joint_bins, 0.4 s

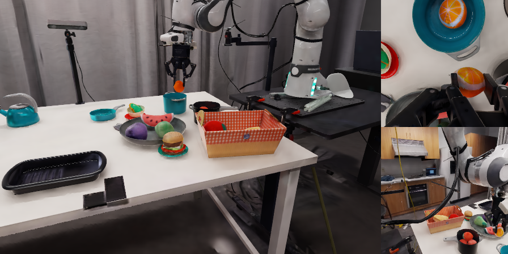R joints -46 21 24 -128 -15 151 -67, 529 -201 155, 7 -2 -100, -84 54 -7, 36. Camera 990 777 392, -43 -82 -38, -88 47 0

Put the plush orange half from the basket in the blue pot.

125 139 123 142 124 119 121 0
